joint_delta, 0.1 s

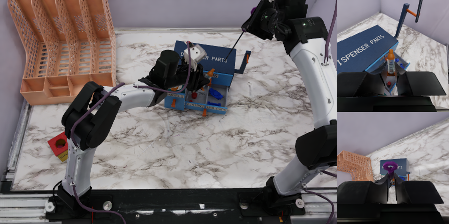R joints 9 94 106 -43 0 29, 449 -220 331, 84 13 -53, -13 -90 -42, 14. L joints -40 118 76 28 24 -5, 406 -110 133, 44 -87 -23, -86 -48 18, 21. Camera -178 32 917, 50 -1 -87, -2 -100 1

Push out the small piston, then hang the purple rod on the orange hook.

R549410413527609449486 L490475495483479509480
